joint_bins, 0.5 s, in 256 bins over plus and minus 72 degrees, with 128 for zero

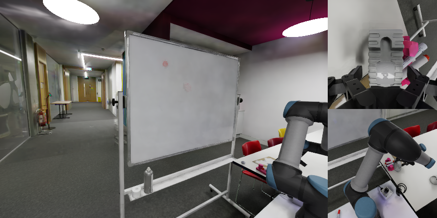R joints -262 -56 101 -108 -66 125, 302 -465 49, 34 47 -82, 44 69 58, 81. Camera -96 881 654, 86 -49 -13, -49 -87 3

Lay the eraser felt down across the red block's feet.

128 128 128 128 128 128 124
